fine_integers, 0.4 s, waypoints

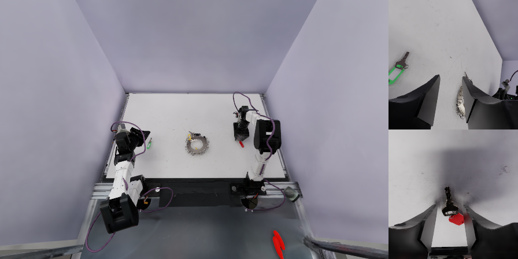R 332 -306 16, 3 -1 -100, -6 -100 1, 44. L 292 295 158, 91 -12 -40, 26 -59 77, 38. Camera -165 8 956, 52 0 -85, -1 -100 0
33194,-30644,1572,31303,-868,469,4351,29224,29501,15785,20313,9254,12306,3823

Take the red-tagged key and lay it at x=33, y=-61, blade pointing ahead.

33029,-30641,3901,31303,-868,469,4638,29222,29469,15785,20312,9254,12306,3872
